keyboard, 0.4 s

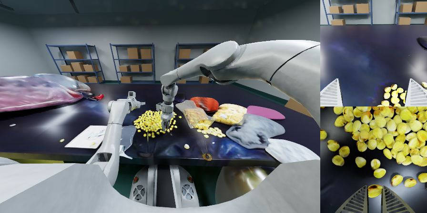R 40 501 542, -4 100 4, 69 0 72, 24. L -212 377 763, 0 40 92, 100 1 -1, 119. Base. Camera 566, 0 48 88, 100 1 0

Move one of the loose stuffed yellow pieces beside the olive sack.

R> r4 s1 x2
